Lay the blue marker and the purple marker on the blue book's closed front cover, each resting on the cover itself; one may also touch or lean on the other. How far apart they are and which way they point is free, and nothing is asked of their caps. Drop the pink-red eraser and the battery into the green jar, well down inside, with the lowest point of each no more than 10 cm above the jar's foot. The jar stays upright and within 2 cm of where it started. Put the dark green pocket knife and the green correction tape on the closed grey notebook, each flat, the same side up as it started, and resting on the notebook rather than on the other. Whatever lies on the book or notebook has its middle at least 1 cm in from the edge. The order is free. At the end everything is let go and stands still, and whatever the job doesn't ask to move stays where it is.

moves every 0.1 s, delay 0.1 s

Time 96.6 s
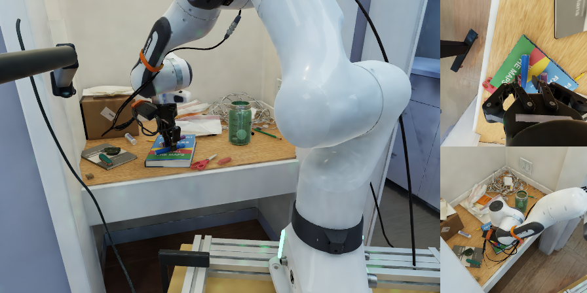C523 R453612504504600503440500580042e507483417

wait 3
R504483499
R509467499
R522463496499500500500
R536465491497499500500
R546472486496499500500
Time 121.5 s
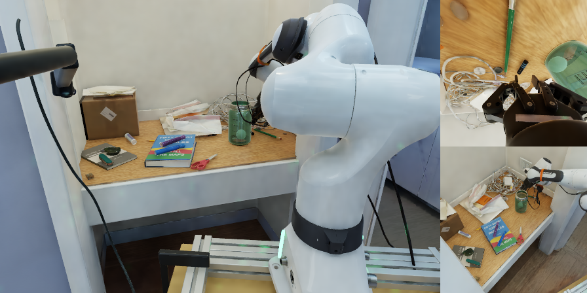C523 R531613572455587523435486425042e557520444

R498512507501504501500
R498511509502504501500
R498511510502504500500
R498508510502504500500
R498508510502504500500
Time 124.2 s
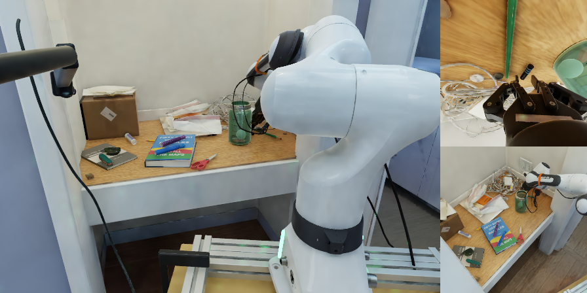C523 R529620575455586526432487428030e556527444

R501501499500500499471
R501501499500500500480
R501501499500500500486
R501501499500500500486
R501501499500500500486
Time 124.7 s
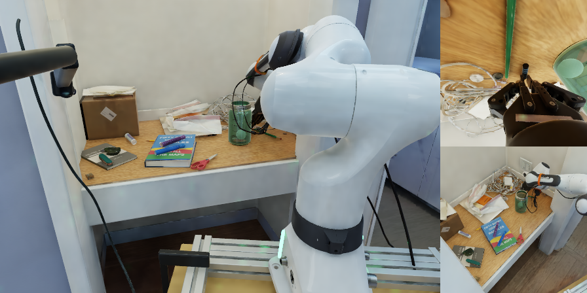C523 R529620575456586526432487428014e556526444

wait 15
R501494501
R501487504502500500490
R501479507
R500472509504500500490
R498464510504500500490
R496460511504500500490
R495457511504500500490
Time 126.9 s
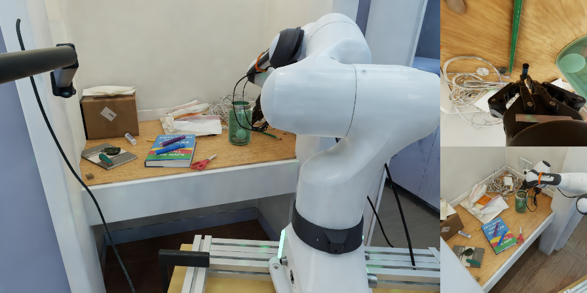C523 R531614578457585530431491428014e556524444

R494455511504500501490
R492453510504501500490
R490450510504501500490
R486445507502501498490
R483441505501501496490
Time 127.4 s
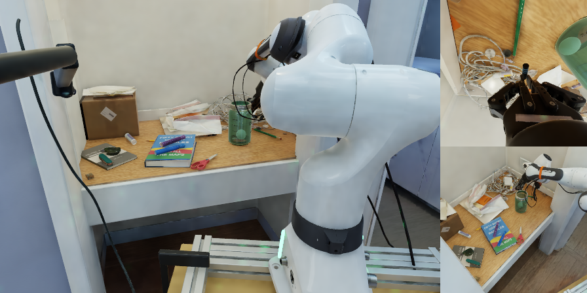C523 R531601582458584535430495428014e555518444

R475441494496501491490
R469443481490501486490
R468449465485500483490
R470453455482500481490
R480460449482501481490
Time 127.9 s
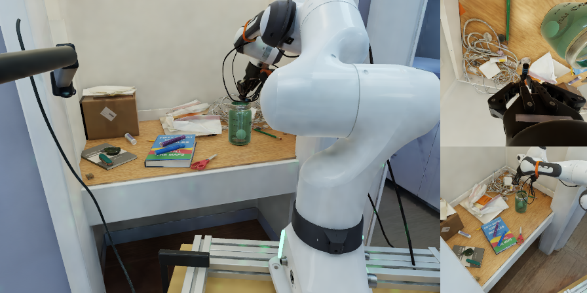C523 R521583580468590530430499429014e549507442

R489465448483501482490
R495470450485502485490
R499475449485501485490
R500479449486501486490
R499482456488501488490
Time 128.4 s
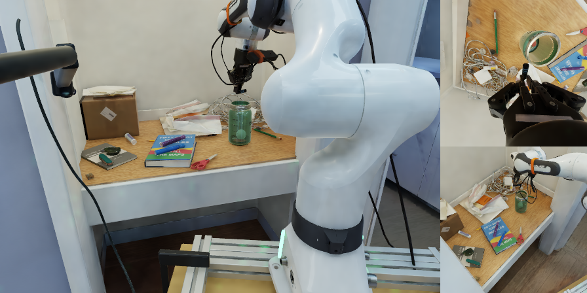C523 R517572562488599511430500429014e541495437

R497490461490501490490
R497497467492501491490
R497500472493501492490
R497502478494501494490
R497502483496500495490
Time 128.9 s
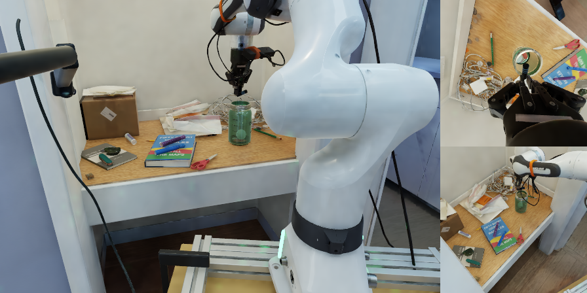C523 R517574553496600503429500429014e539490434

R497500487497500496490
R497497490498500497490
R496496493
R495496494
R495495496
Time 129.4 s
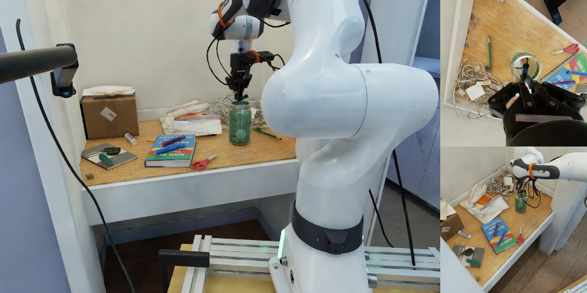C523 R518578550499600500429499429014e538490434

R494495497
R494495498
R494493499
R494492500
R494490500
